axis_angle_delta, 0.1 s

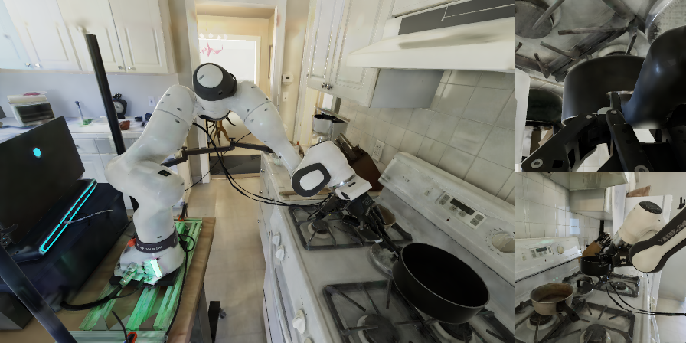R 697 -80 160, 57 -46 -68, 64 77 1, 25. Camera 306 -519 614, 2 88 -47, 100 -1 3

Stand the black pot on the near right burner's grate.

position: -5.4 -3.4 0.1; rotation: -0.33 0.19 -0.93 3.2; gripper: 0.0
